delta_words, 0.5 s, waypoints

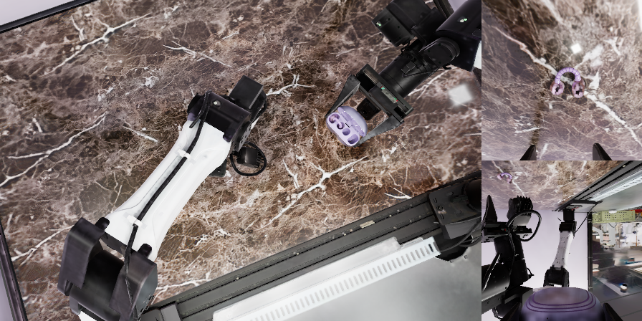R 178 574 163, -71 34 -62, 65 -3 -76, 65. L -77 709 142, -28 96 3, -12 -1 -99, 46. Camera 766, 0 98 18, 100 0 0

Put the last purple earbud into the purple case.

R right 0 tipaway 0 close 4 L right 32 down 30 near 7 ccw 6 open 1
